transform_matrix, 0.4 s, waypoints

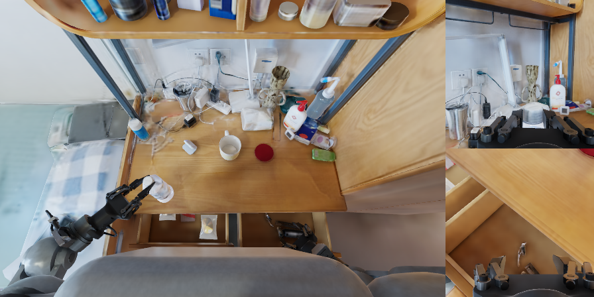R 122 -244 29, 43 23 -87, 65 -75 13, 69. L 252 210 236, 71 -70 -8, -70 -71 1, 29. Camera 113 -7 834, 38 0 -93, 1 -100 0
right matrix: 0.623 0.654 0.428 0.122 0.627 -0.746 0.227 -0.244 0.468 0.127 -0.875 0.029; gripper: 0.069
left matrix: 0.060 -0.702 0.709 0.252 -0.051 -0.712 -0.701 0.210 0.997 0.006 -0.078 0.236; gripper: 0.029

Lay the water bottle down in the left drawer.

right matrix: 0.624 0.653 0.430 0.122 0.626 -0.747 0.226 -0.244 0.469 0.128 -0.874 0.029; gripper: 0.070
left matrix: 0.035 -0.945 0.325 0.182 -0.194 -0.325 -0.926 0.179 0.980 -0.030 -0.194 0.230; gripper: 0.000
